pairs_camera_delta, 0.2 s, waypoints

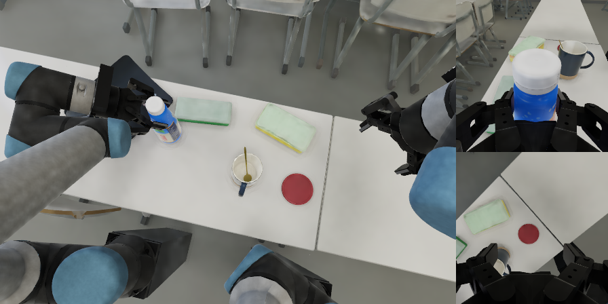R 271 -7 495, -1 23 97, 58 79 -18, 85. L -162 -92 694, 86 17 49, -4 97 -25, 47. Camera 810, 1 -25 -97

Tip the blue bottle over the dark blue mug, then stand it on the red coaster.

R: position x=+27 y=-23 z=-23 | L: position x=+23 y=+3 z=-31 rotation rx=+0.8 ry=-10.6 rz=+2.7 grip=-40
